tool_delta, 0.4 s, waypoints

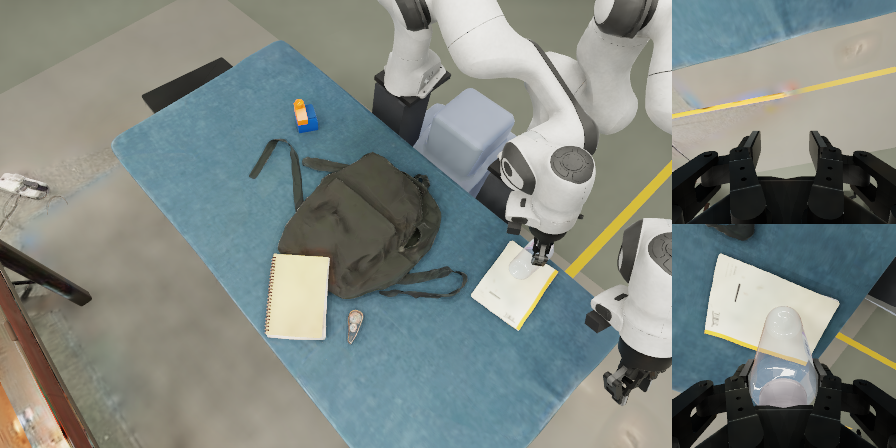R 472 917 408, 22 97 -5, 33 -2 94, 47. L 523 809 91, 21 88 -42, 90 -1 44, 44. Camera 1093, 0 89 46, 100 0 0

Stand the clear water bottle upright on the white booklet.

R500478512503502504460 L500500500500500500501
